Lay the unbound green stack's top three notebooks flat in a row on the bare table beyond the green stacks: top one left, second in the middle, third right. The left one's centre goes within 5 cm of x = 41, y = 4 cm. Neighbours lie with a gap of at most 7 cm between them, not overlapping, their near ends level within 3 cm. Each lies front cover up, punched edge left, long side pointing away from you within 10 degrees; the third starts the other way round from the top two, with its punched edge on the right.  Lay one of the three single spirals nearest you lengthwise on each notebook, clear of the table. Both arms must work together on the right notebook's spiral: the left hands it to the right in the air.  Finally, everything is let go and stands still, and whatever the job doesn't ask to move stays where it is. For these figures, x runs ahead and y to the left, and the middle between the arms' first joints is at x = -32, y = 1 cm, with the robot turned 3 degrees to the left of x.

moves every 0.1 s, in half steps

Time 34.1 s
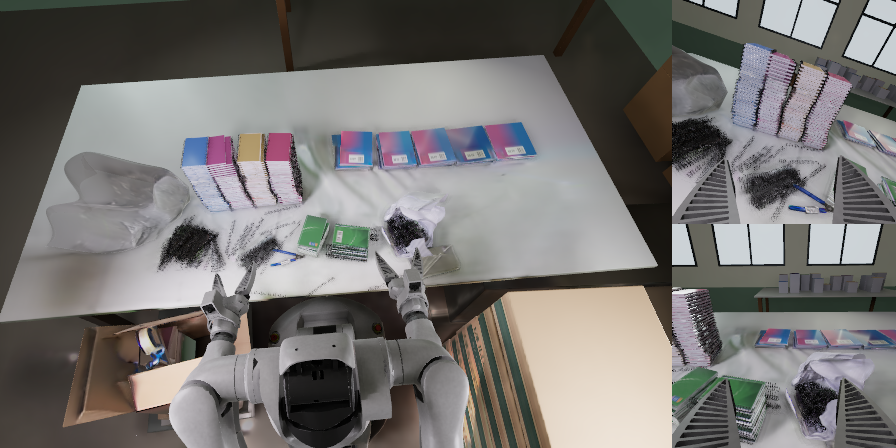C562 R545769369491537593600501509119e543734207 L421771357492537593592466522118e447731195

R488506527494488498494 L514502514498512506494
R475510555490476497494 L525506529495524509494
R473498553493480499488 L525500529496522507488e419544518
R470496554491484498488 L530496536498522509488e407544526
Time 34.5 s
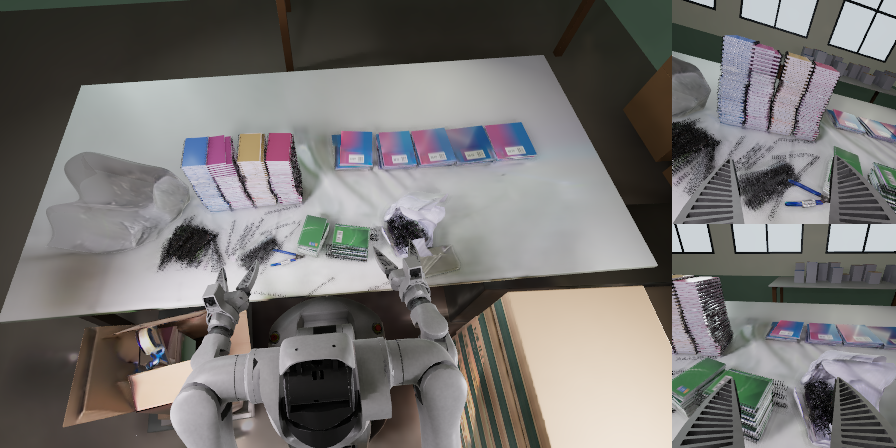C562 R543772375482543589598501519108e548749218 L424773361500540592595471513108e439737198

R465506560483480496488 L537504539495528512488
R472500549488484495494e554592653 L528502532496522507494
R472496552484488494500 L533500536495522509500
R470518551482488493500 L544508545491528514500
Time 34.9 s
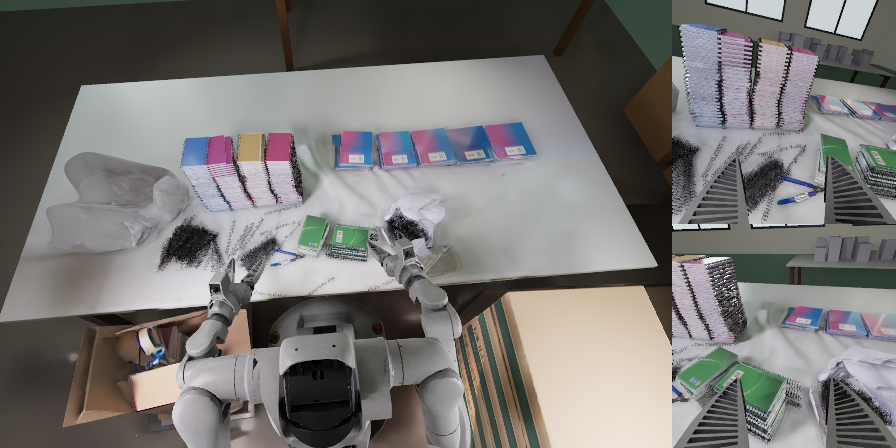C562 R535776385472555579595503531096e561767250 L431775367514545588598479496096e423748209

R486504541482494490500 L530500533495520509500
R490508533475500487500e660462682 L530500536495520509500
R484518534463500485500e682422709 L545510543490526512500e410544615
R495516527465500483500e670414686 L534502537494520510500e425526591
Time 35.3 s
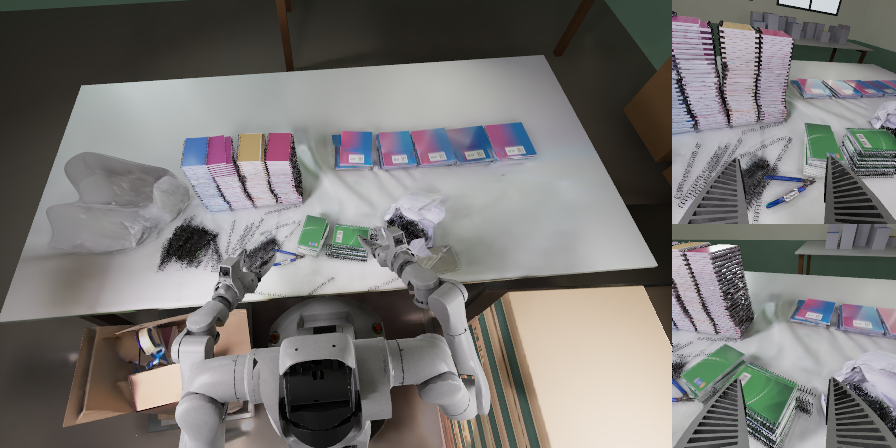C562 R528777390470560574594503535096e577766270 L439777374523551582597485482096e408757227

R504518529459504481500e714342693 L530502539493516512500
R517526533451508477500e729272703 L545514543485518511500
R541534532452514473500e693264687 L538504545491516511500
R571540539453524468500e643262675 L537512547487514515500e388454636
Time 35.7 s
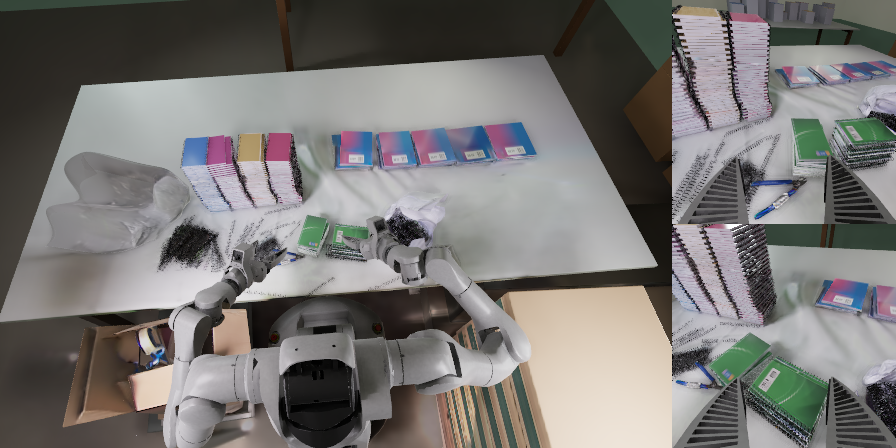C562 R515781390467574559590507542096e600748294 L448780380529559575595488472096e394757248

R585530551460528469500e591272655 L538516551483512517500e400444656
R581506563471528473500e550300633 L539514553483512517500e425444667
R564492564474526478500e519310626 L537512562483506517500e450444677
R551488564473526480500e498314626 L531506568484500516500e458422671
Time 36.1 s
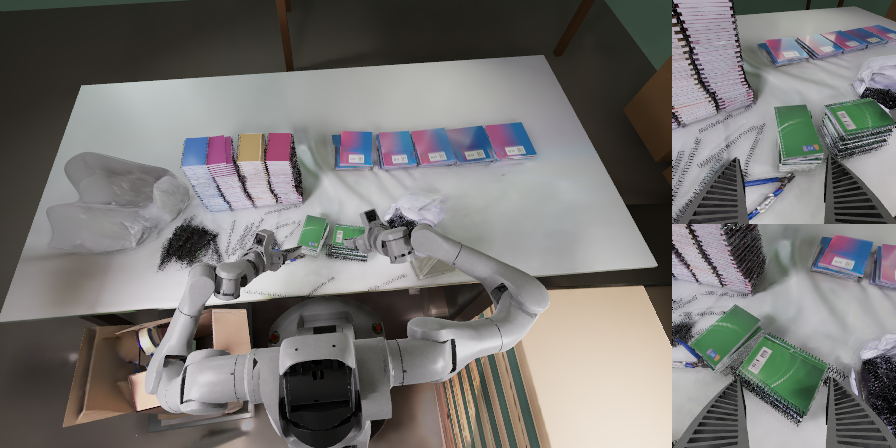C562 R517787391476585547592504539096e608727312 L459786385530571564594492466096e382750274

R545484564471526478500e480310629 L531498565486498514500
R549478560479524482500e483332601 L525496566486494514500
R553468558489522483500e488352573 L513492571490488515500
R552462557496518486500e493376549 L511486574491484514500e509290657
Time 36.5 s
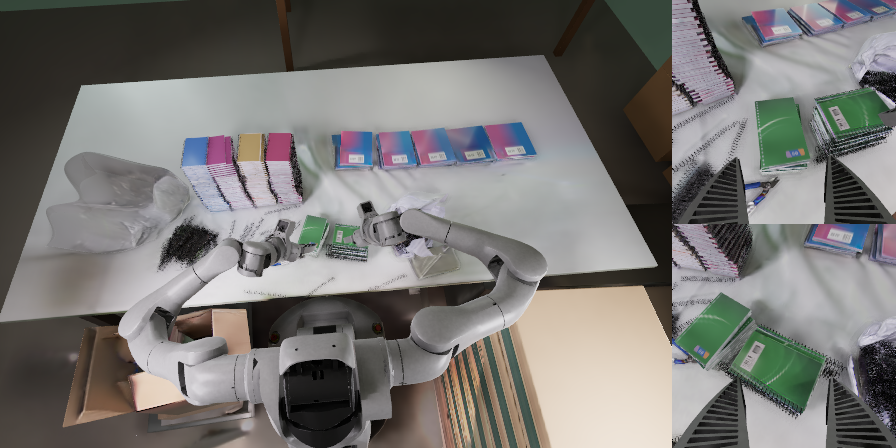C562 R519791393485592535595503532096e606711325 L471793391525582552593493465096e375721306

R540456552502514491500e497408529 L503482571494484510500e524322627
R518452547508508496500e498442514 L498478571494482510500e541336613
R499470526506502500500 L500472568497482510500e551360595
R495490506 L508464565501486508500e552392572
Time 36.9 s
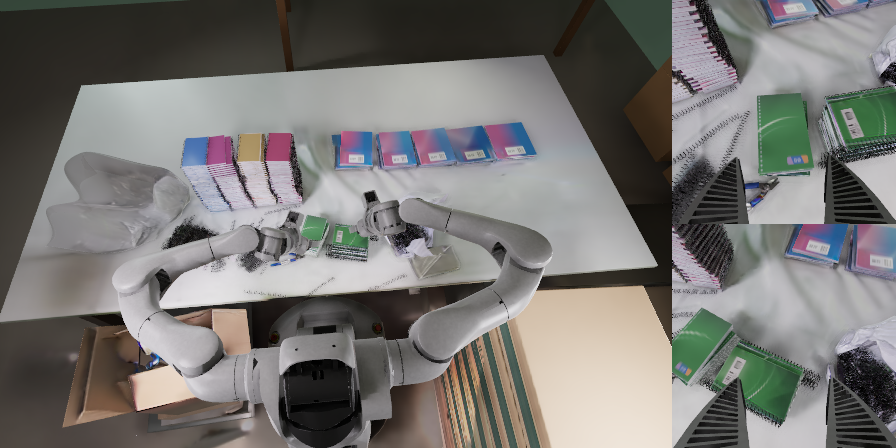C562 R523785399490592538596499527096e605700328 L473796397515587546596497474096e382699324

L516460555505492504500
L518480528502496501500
Re503474500 L514496512497496500500
Re502470501 L512498510496496502500e526466522
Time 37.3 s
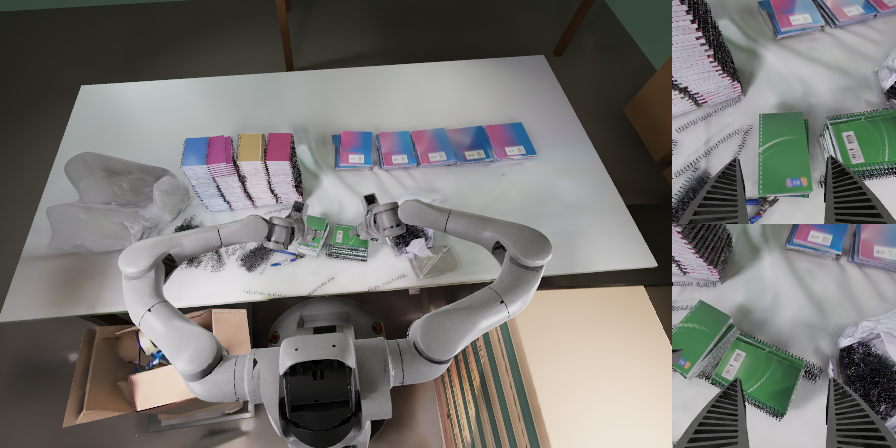C562 R523786398490592537596499527096e606699328 L475794402512588546597499477096e388690331

R496480515 L511500509e529464522
L514492514500498500500
R504508495 L514494512497496500500
R503506497e501472498 L509500505e524470515
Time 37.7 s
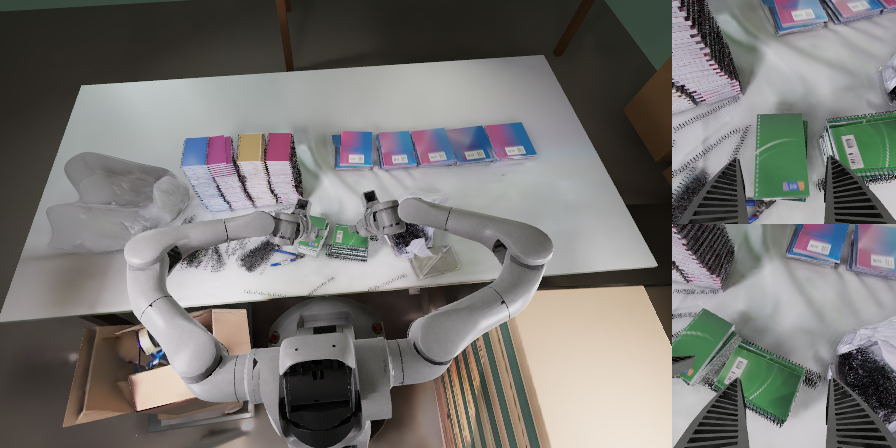C562 R523786398490592537596499527096e605697328 L477795403510589544598499479096e392686334

Re501474498 L505498504e515472507
R497484513 L504488511
R502500501 L502494504
R504508495
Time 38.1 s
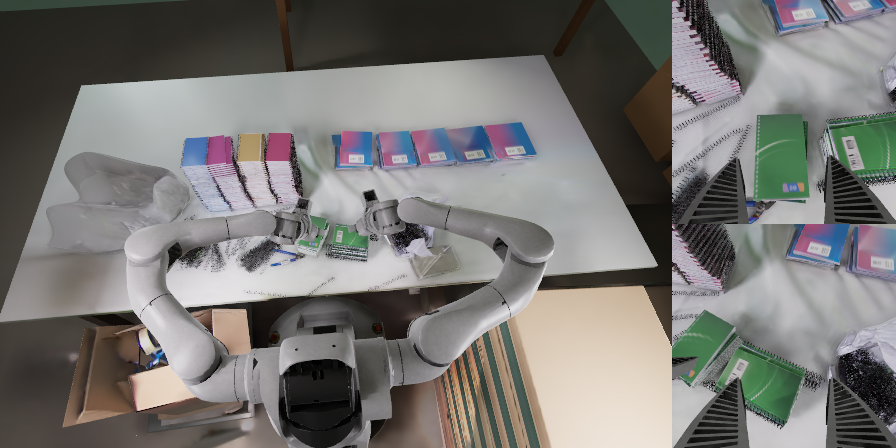C562 R522785399490592538596499527096e605694329 L477794404510589545598499479096e394683335

R504506495
hold
hold
hold
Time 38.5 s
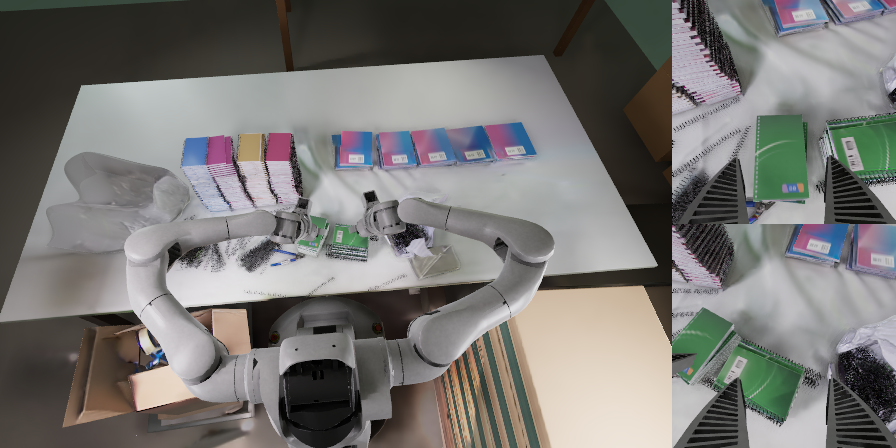C562 R522785399490592538596499527096e605694328 L478794404510589545598499480096e394683335

hold
L500518500
L499534502
L496540502
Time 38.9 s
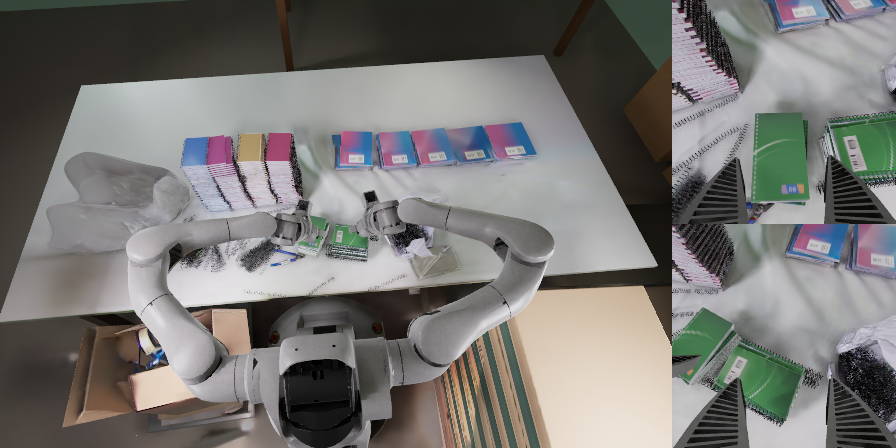C562 R522785399490592538596499527096e605694328 L478797404511589545598499480096e394684335

L496532502e518488510
L496526502e522478511
L500506513
L499508507503498500500
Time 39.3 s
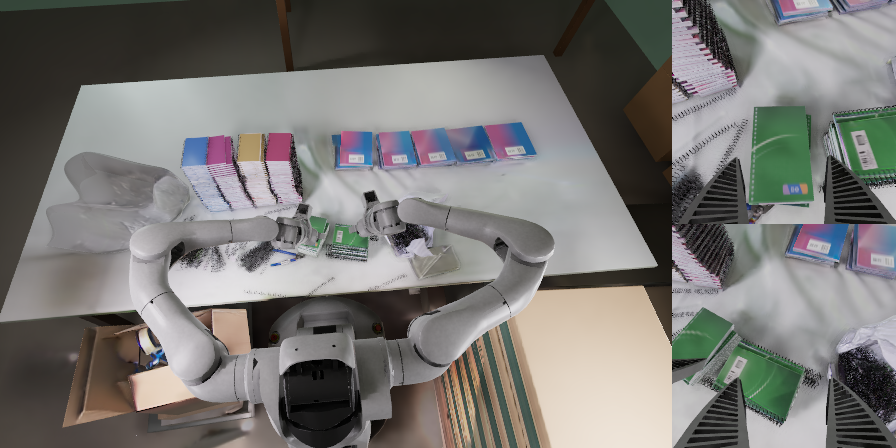C562 R522785399490592538596499527096e605694328 L477802404511589544598498480096e397683337

L497512503
L496514502e519482508
L496514502e525474511
L502500513
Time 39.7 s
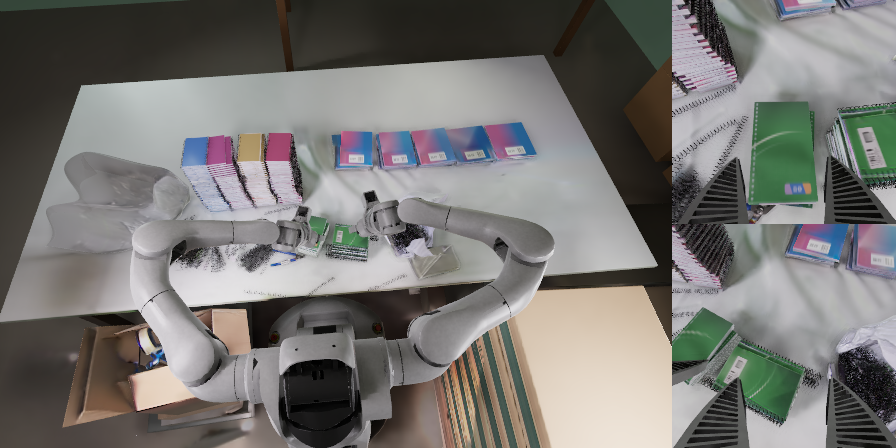C562 R522785399490592538596499527096e605694328 L477805404510589545598498481096e399681338

L501500508
L499504502
Le510492503
Le510492503
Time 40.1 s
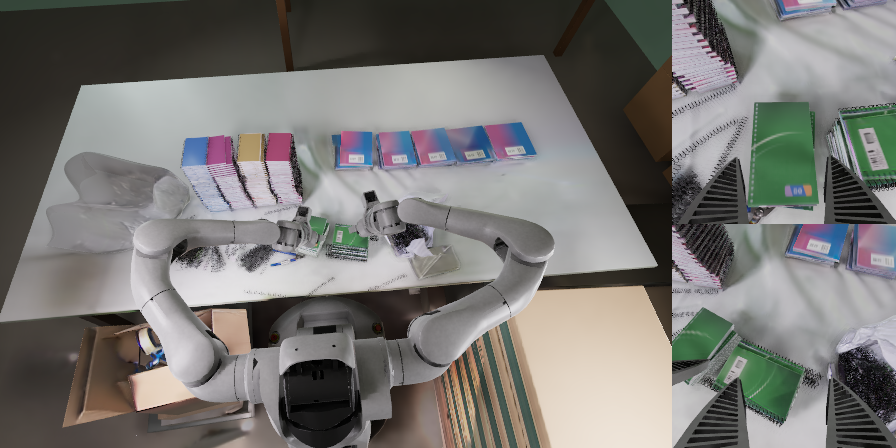C562 R522785399490592538596499527096e605694328 L477806404510589545598498481096e400680338

L500496503
L499500502
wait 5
L500512500
L500526500
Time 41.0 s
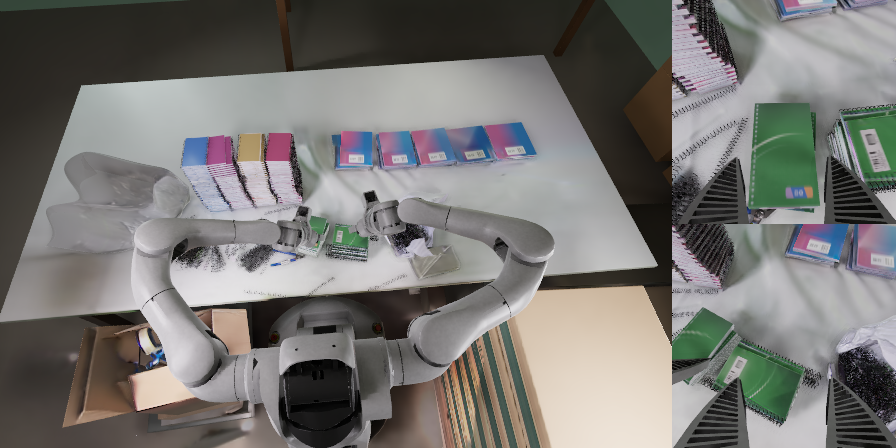C562 R522785399490592538596499527096e605694328 L477807404510589545598499481096e401680338

L500520500500500500494
L501508498500500500494e509498505
L502502501500500500488e509494502
L503496503500500500488
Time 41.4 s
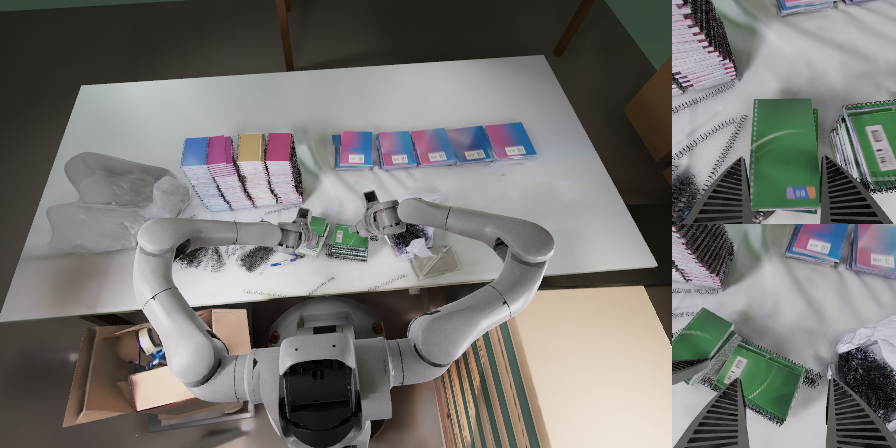C562 R522785399490592538596499527096e605694328 L476809404510589545598499480082e402680339

L502498501500500500488
L503500500500500500488
L503500500500500500494
L500500500500500500488
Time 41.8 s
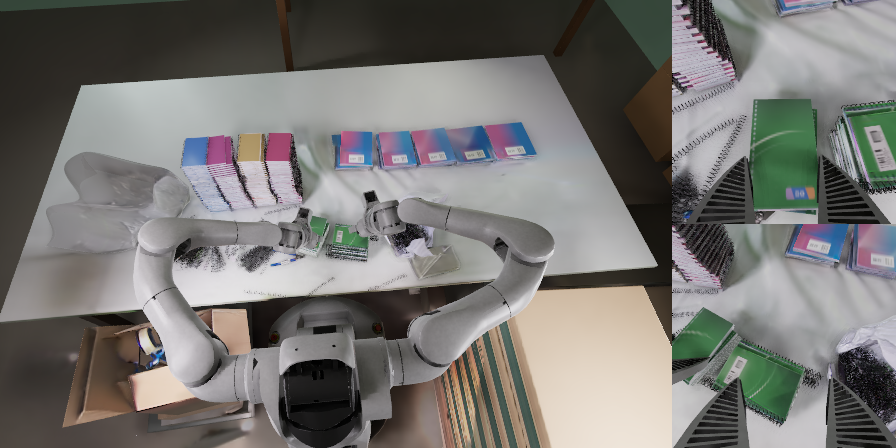C562 R522785399490592538596499527096e605694328 L477809404510589545598499480078e402680339

L500500500500498500494
L500500500500498500494
L500476503500500500494
L502454504500500500504
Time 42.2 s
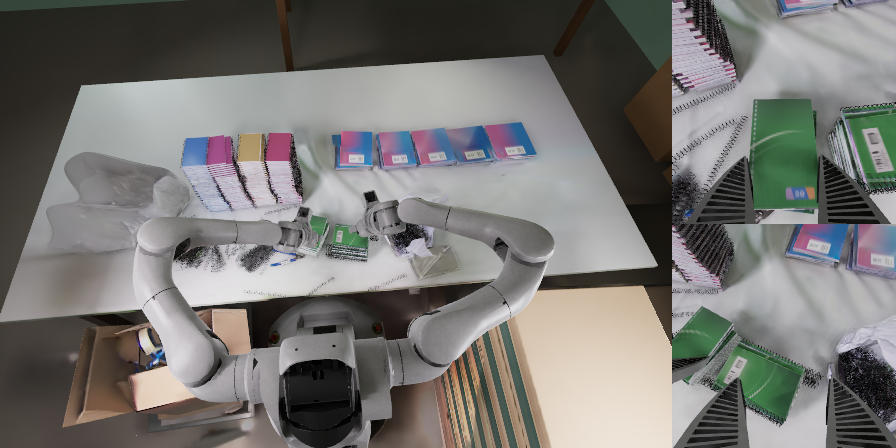C562 R522785399490592538596499527096e605694328 L477806404510589545598499481078e403679339

L506460534502494501500
L509478560502490501500
L511490564500488500500e554486520
L514500561499488502500e560490522
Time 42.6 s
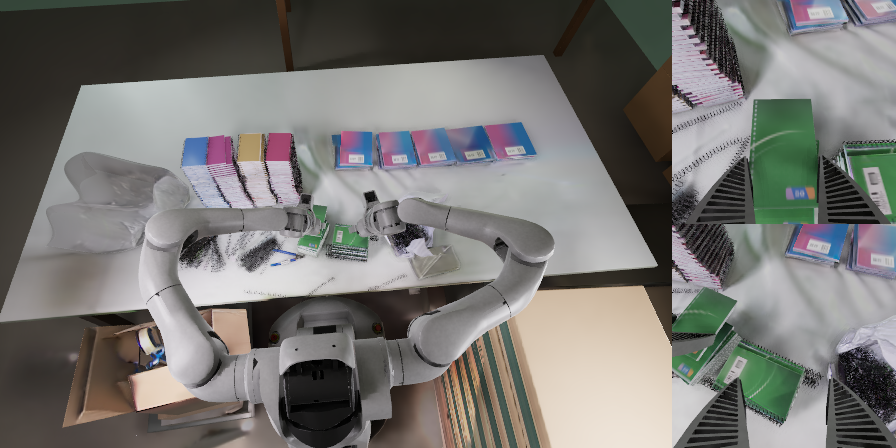C562 R522785399490592538596499527096e605694328 L478802415506589545599499489078e409676341

L516496574502488501500
L518500572500488500500
L517508567500488500500
L518506565500488500500
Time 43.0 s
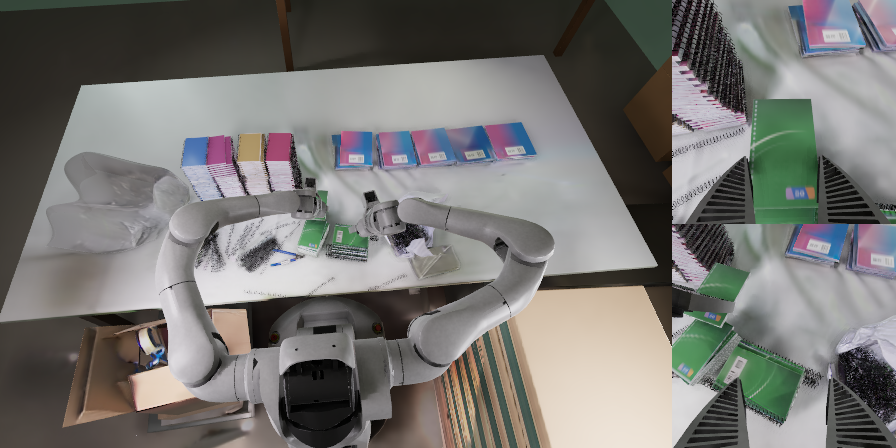C562 R522785399490592538596499527096e605694328 L481801431502588547600499499078e421678345

L520508564499488502500e578516513
L518524560499490502500e582528511
L517540554499492502500
L512546536497494500500
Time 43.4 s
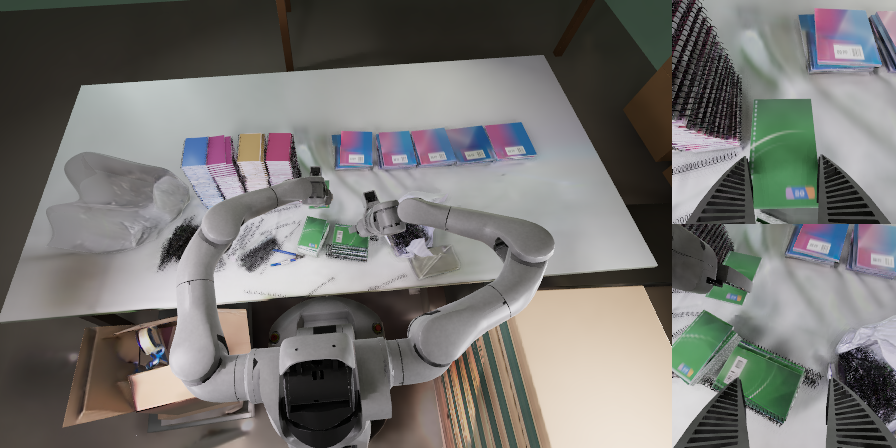C562 R522785399490592538596499527096e605694328 L484805444498588547600499507078e435684347

L508558512
L504562498
L500558494
L498546496
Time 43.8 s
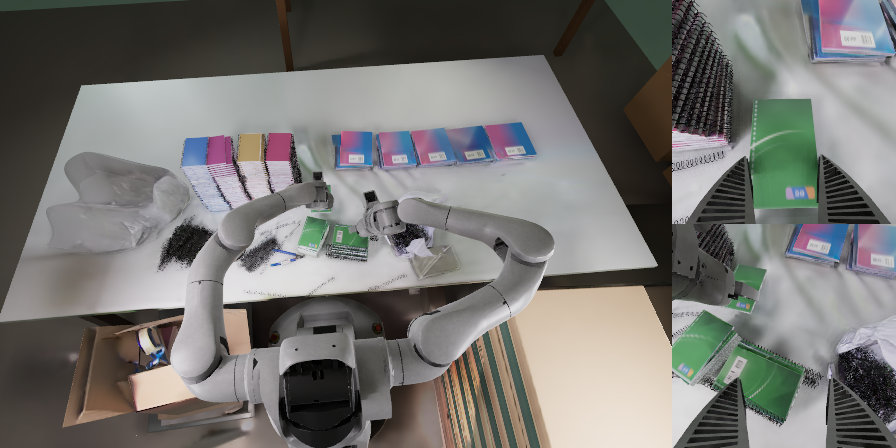C562 R522785399490592538596499527096e605694328 L485814445498589546600498507078e441691347

L497536497
L498528499
L498524499
L498522499
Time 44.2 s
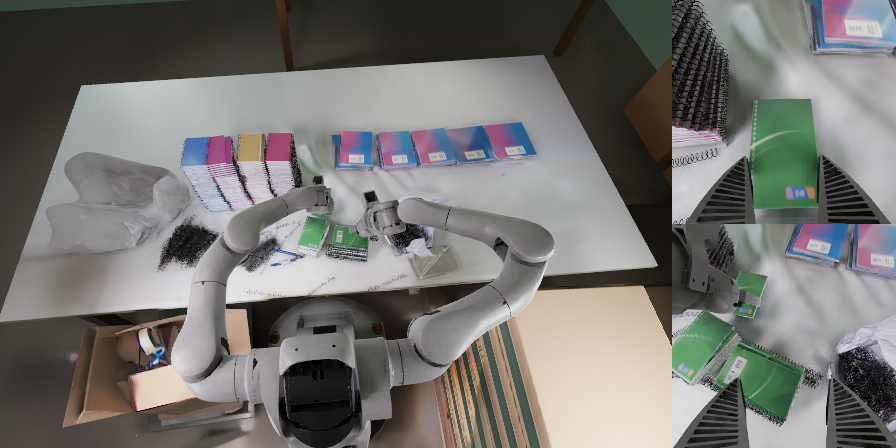C562 R522785399490592538596499527096e605694328 L485820445498589546600498508078e444695347

L497518497
L497516497
L496514499
L497514500
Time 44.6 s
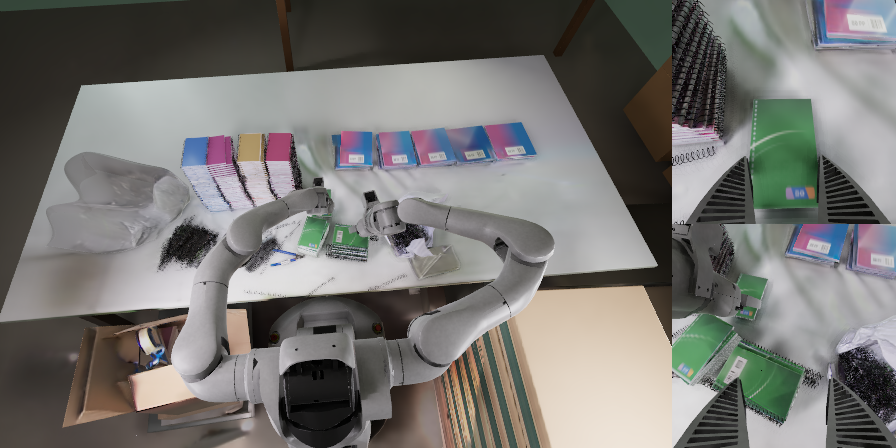C562 R522785399490592538596499527096e605694328 L485823445498589546600498508078e445698346

L498516499
L497512497
L497508497
L497504497
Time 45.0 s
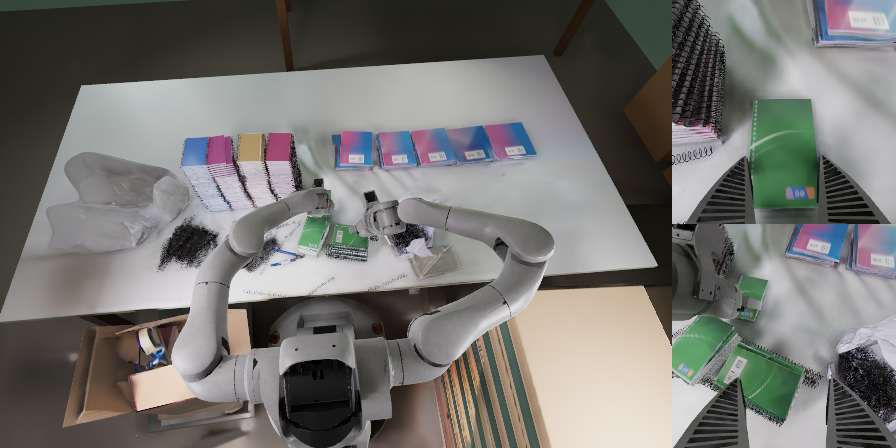C562 R522785399490592538596499527096e605694328 L485824445498589546600498508078e446699346

L497502497
L496502499
L494502500
L496502499
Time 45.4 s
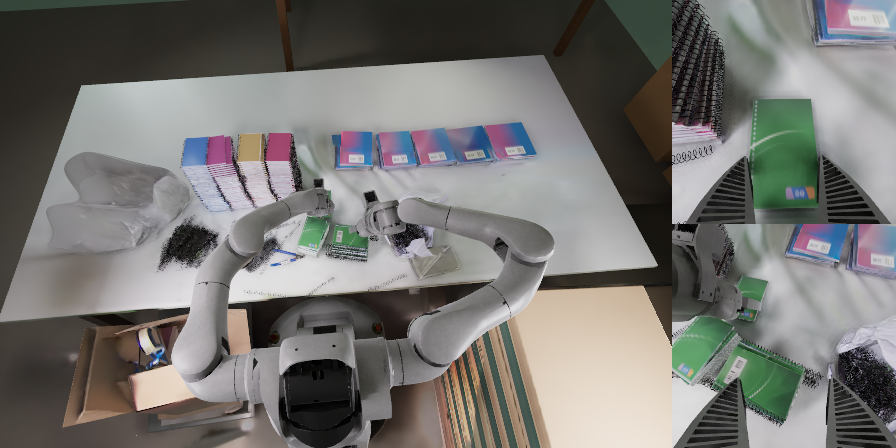C562 R522785399490592538596499527096e605694328 L485825445498589546600499507078e446699346

hold
hold
hold
hold
L500500500502500501514
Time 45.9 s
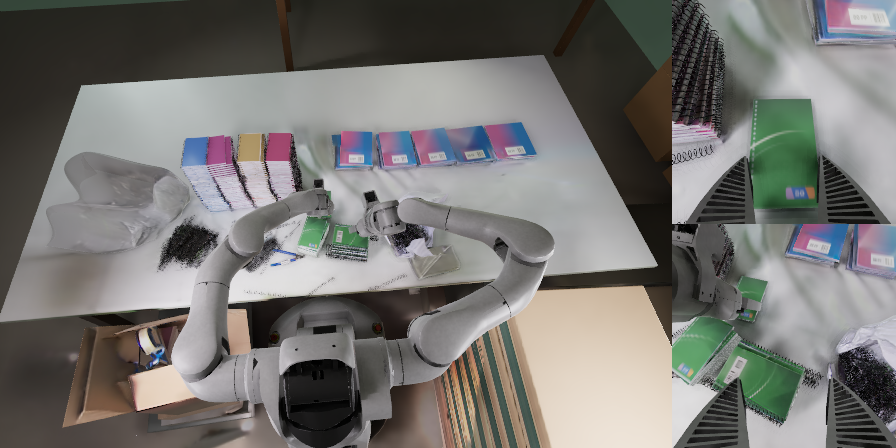C562 R522785399490592538596499527096e605694328 L484825445498589546600499507079e446699346

L500500500502500501512
L500498503500498500508
L499498504
L504500498
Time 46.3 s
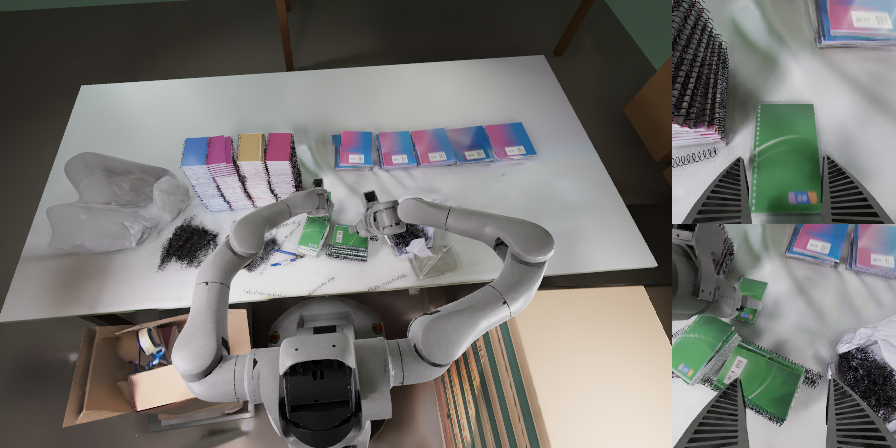C562 R522785399490592538596499527096e605694328 L484824445497589546600500507088e446699346

L505502494
L504478493
L501450496
L500428500
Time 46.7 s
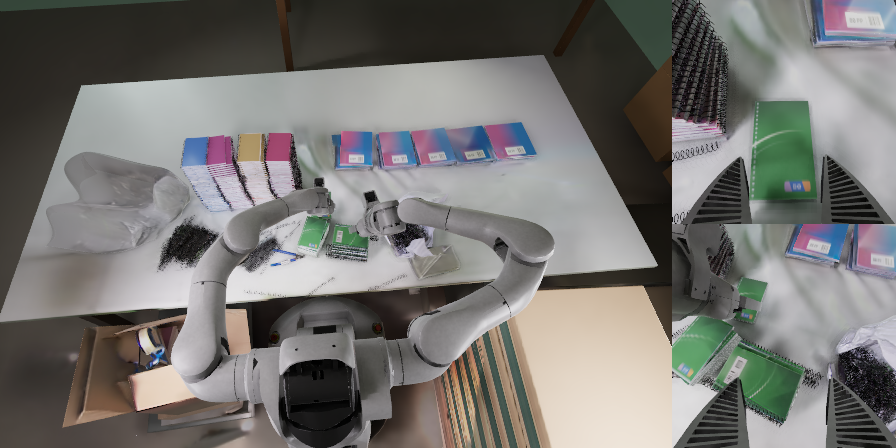C562 R522785399490592538596499527096e605693328 L485820443497589545600500507088e443694347

L498422499
Re500474500 L496424499
Re499470502 L490424494503502500508
R496484515 L486424488503504500508
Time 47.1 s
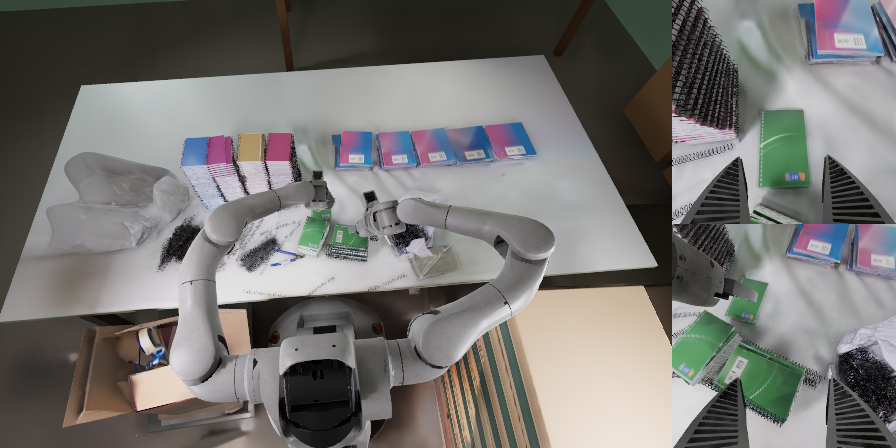C562 R522785399490592538596499528096e605691329 L484808441497589545600500506091e436685347

L485428487501504498505
R504508495 L470444477501508498500
R504504495e500474500 L454460464501514498500
Re497468500 L450468466503514500500
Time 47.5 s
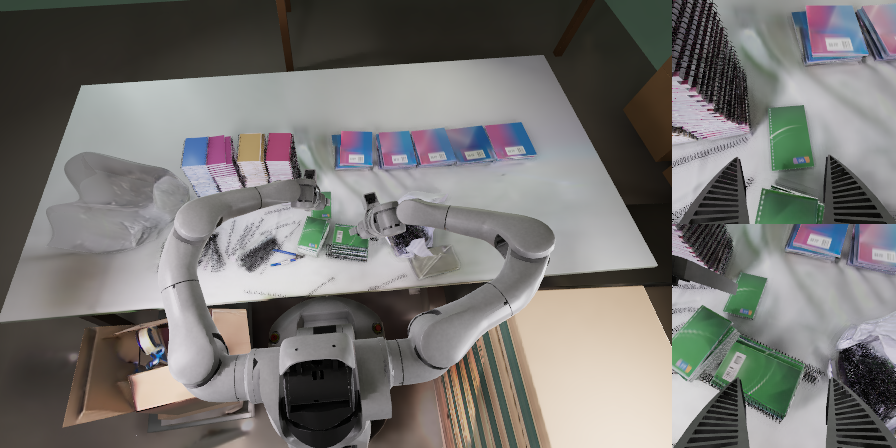C562 R523786398490592537596499528096e605689329 L479797433502589545600499498094e421674344

R497488510 L446476465502514501500
L443486462500518500500e431464470
R501504496 L441490461500518500500
R501504496 L444486461503516500500
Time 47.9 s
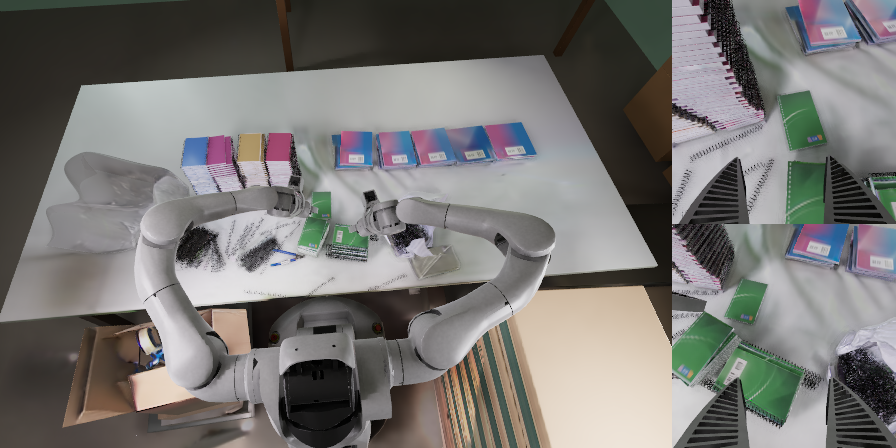C562 R522785399490592538596499528096e605687329 L468795424508589545599499485094e408668339

R500504497e497472500 L444490458503518500500
Re496468502 L444492458500518500500
R468492513504506501500 L443492459500516500500
R444504508504512501500 L441492458500518500500
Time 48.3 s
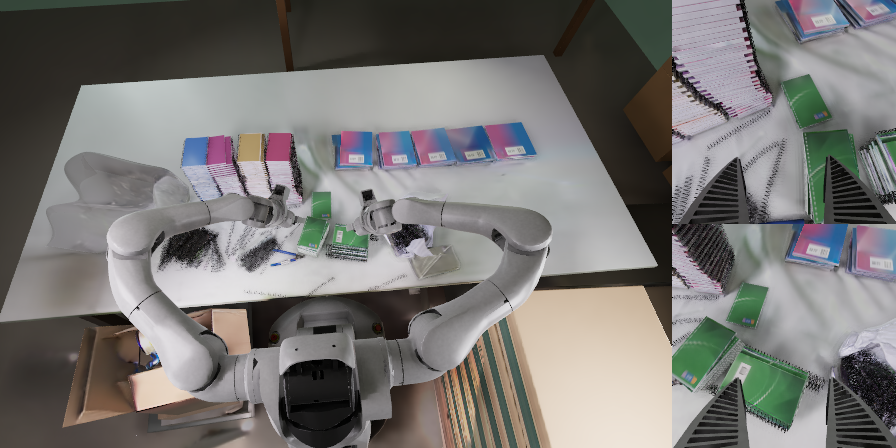C562 R520784400490592539597500525096e603684331 L459794416513589544597499474094e396666332

R433514501506512500500 L444492458500518500500
R432518497506510500500 L444490458500516500500e434506445
R430518496506512500500e427474559 L442492457500518500500e434512439
R433518496504512498500e420468555 L441496455500516500500
